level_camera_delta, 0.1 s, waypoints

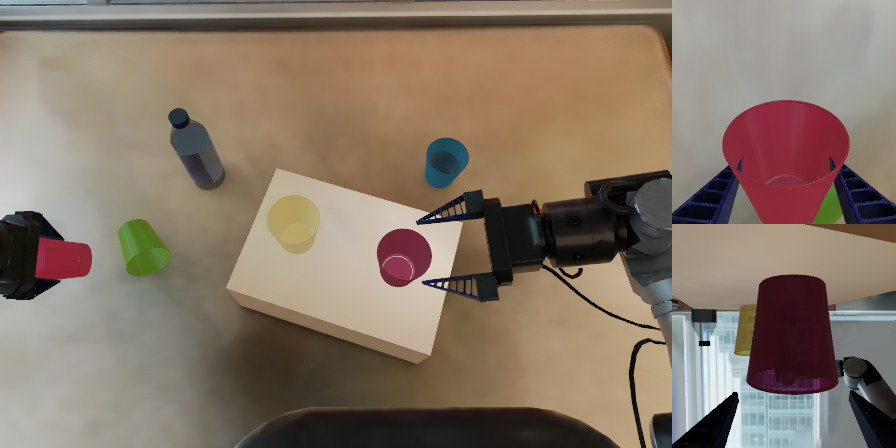R 128 635 216, -94 35 -2, 3 2 -100, 87. L -477 770 248, 2 98 21, -1 -21 98, 70. Camera 850, 0 93 38, 100 0 0

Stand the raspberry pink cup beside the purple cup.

R499469521518480474501 L500500500500500499459
